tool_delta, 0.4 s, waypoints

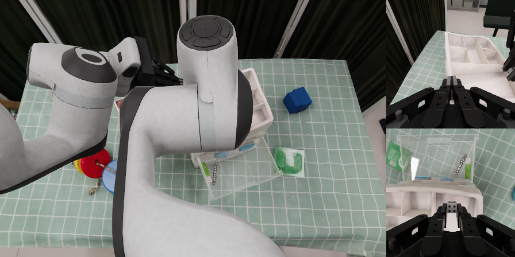R 50 596 252, 10 99 3, -94 10 -34, 15. L -21 584 356, 80 56 21, 26 0 -97, 1. Camera 847, 1 93 38, 100 -1 0

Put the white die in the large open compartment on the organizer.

R497501538501500500485 L493501504500498500499
